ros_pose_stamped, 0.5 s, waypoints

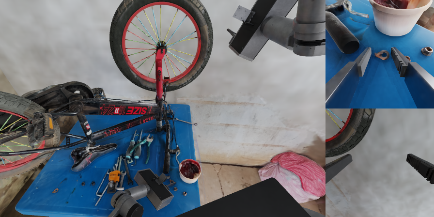R 583 -423 681, 94 -33 0, -12 -32 94, 92. L 470 -178 15, 30 -73 -62, -93 -38 0, 34. Base. Head -19 38. Camera 135 -19 748, 74 -26 -62, -32 -95 0
right_pose: {position: {x: 0.5834, y: -0.4235, z: 0.6813}, orientation: {x: 0.638, y: 0.301, z: 0.503, w: 0.499}}
right_gripper: {position: 0.0920}
left_pose: {position: {x: 0.4705, y: -0.1784, z: 0.0154}, orientation: {x: 0.747, y: -0.502, z: 0.361, w: 0.243}}
left_gripper: {position: 0.0341}
base: {forward: 0.0000, left: 0.0000, turn_left: 0.000}
head: {pan: -0.328, tilt: 0.669}

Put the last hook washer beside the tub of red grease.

right_pose: {position: {x: 0.5834, y: -0.4235, z: 0.6812}, orientation: {x: 0.639, y: 0.301, z: 0.502, w: 0.499}}
right_gripper: {position: 0.0917}
left_pose: {position: {x: 0.4702, y: -0.1690, z: 0.0322}, orientation: {x: 0.749, y: -0.499, z: 0.363, w: 0.242}}
